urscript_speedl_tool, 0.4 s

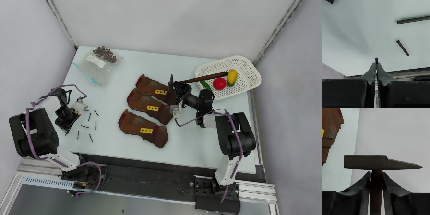R 90 791 536, -81 9 58, -7 -100 6, 20. L -457 918 339, -9 100 -4, 88 6 -48, 2. Camera 955, 2 89 46, 100 -2 0

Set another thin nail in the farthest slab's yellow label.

speedl(in_tool([0.000, 0.000, 0.000, 0.00, 0.00, 0.00]), a=5) # right
rq_move(255) # right
speedl(in_tool([0.251, 0.088, -0.113, 0.06, 0.98, 0.27]), a=5) # left
rq_move(255) # left
